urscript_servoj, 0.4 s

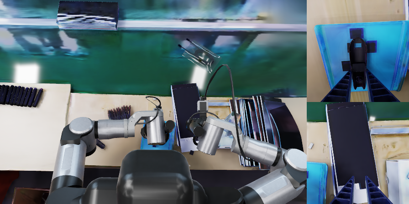R joints -40 -68 50 -133 -42 80 -17, 343 -222 123, 43 0 -90, 0 -100 0, 22. L joints -67 19 -73 -91 55 85 12, 293 -31 36, 10 -2 -100, -14 -99 0, 27. Camera 76 -20 1268, 30 0 -95, 1 -100 0
servoj([-0.7048, -1.1861, 0.8723, -2.3262, -0.7314, 1.4010, -0.3002]) # right
rq_move(202) # right
servoj([-1.1658, 0.3398, -1.2780, -1.5825, 0.9532, 1.4806, 0.2092]) # left
rq_move(189) # left

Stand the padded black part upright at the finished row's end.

servoj([-0.7042, -1.1809, 0.8670, -2.3279, -0.7364, 1.3955, -0.2956]) # right
rq_move(201) # right
servoj([-1.1641, 0.3826, -1.2529, -1.6358, 0.9779, 1.4761, 0.2121]) # left
rq_move(216) # left
